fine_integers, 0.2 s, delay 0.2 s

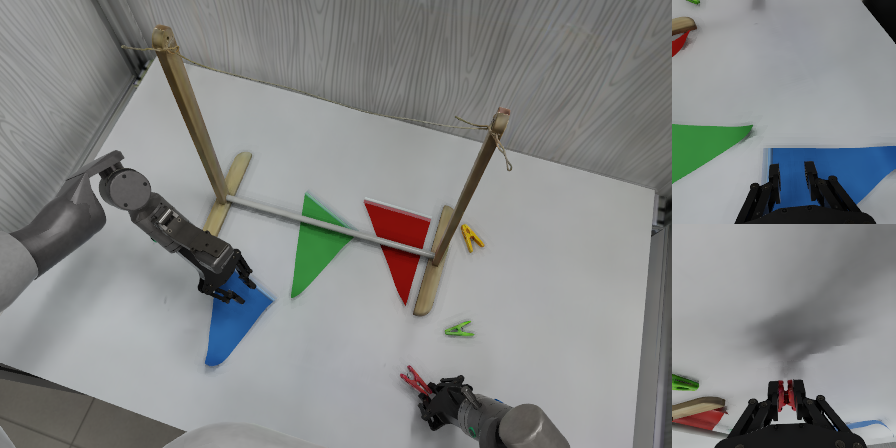R 252 -96 38, 19 38 -91, -89 46 0, 15. L 311 247 58, -20 -70 -68, -97 26 1, 25. Camera 134 23 897, 38 13 -92, 31 -95 0
25200,-9635,3765,-14333,23480,3256,1465,31143,24708,5802,14691,-19085,6257,2470

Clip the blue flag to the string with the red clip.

25189,-9629,3945,-14350,23467,3242,1073,32321,24520,6669,14218,-19355,6165,2500
